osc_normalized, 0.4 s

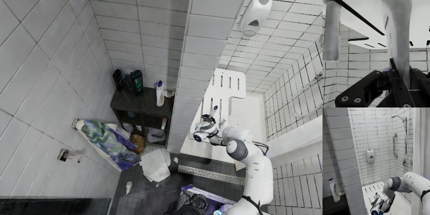R 742 169 -191, 86 -27 -42, 30 95 0, 14. Camera -13 416 1217, 44 13 -89, 29 -96 1

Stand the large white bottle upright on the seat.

[0.005, -0.005, -0.052, 0.000, 0.000, 0.000, 0.88]
